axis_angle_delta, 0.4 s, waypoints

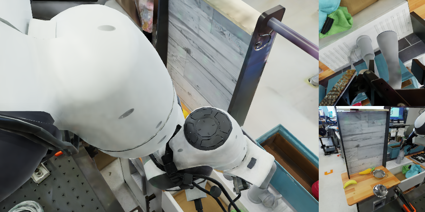R 618 -156 189, 45 5 -89, 36 90 23, 57. Camera 260 -361 884, 33 52 -78, 84 -54 0

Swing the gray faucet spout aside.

position: 0.4 -4.6 -0.6; rotation: -0.47 -0.01 0.88 19.7; gripper: 5.0
